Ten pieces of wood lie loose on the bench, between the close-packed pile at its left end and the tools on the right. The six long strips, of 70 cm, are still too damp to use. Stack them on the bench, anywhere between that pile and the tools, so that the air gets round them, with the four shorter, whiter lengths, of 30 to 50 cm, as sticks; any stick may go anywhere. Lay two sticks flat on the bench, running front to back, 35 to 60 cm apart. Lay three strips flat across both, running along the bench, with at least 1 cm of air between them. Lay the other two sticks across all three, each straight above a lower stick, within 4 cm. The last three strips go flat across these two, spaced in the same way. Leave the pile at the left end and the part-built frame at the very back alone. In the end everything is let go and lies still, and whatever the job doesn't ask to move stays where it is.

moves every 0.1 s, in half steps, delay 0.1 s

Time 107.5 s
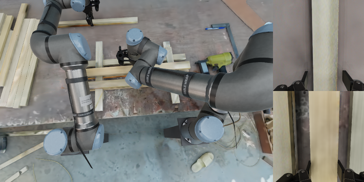C572 R493708353500600500492500600051 L410721461500600500506500400060

R502514499499502498517 L500504500500500500460
R500510500499502498517 L500504500500500500460
R500508500500502500517 L500502500500500500460
R500504500500502500517 L500502500500500500460
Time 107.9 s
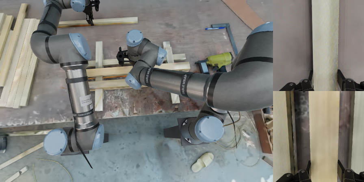C572 R494709353500600500493500600053 L410722461500600500506500400047

R500490500500500500513 L514488499500500500460
R502476499 L528474500500500500460
R525442493 L543440483500500500460
R545408489 L556406468
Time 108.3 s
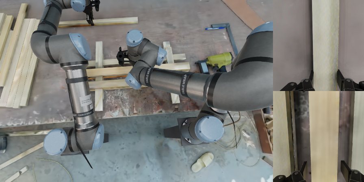C572 R494708353500600500493500600068 L411721461500600500506500400046

R579392483500500500520 L561386451
R606386476500500500520 L565380437
R627390472500500500520 L567384430
R641396468500500500520 L568388428
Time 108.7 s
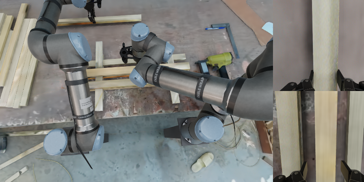C572 R501696351500600500493500600075 L418710456500600500506500400046

R647398466500500500505 L568390428
R615424474 L551416446
R617426473 L551416446
R621424472 L552416443
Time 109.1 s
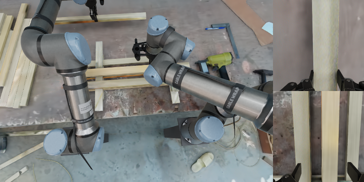C572 R517684348500600500493500600088 L426698448500600500506500400046

R631416469 L558408438
R643408467 L561400433
R649404465 L564396430
R615428471 L549418446
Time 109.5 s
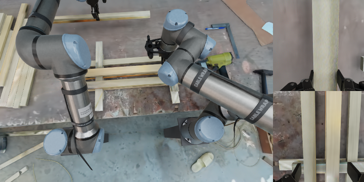C572 R532675344500600500493500600088 L432688441500600500506500400046

R579450480 L534442462
R545470489 L521464478
R523484494 L511480488
R512492498 L506488495
